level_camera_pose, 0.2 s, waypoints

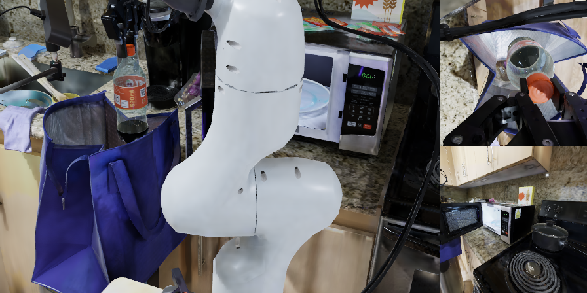R -190 422 1188, 1 100 -3, -42 -2 -91, 30. Camera 764, 1 48 88, 100 -1 0
R452605547501600497458498409030

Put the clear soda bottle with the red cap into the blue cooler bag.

R453625547500600499458499409000
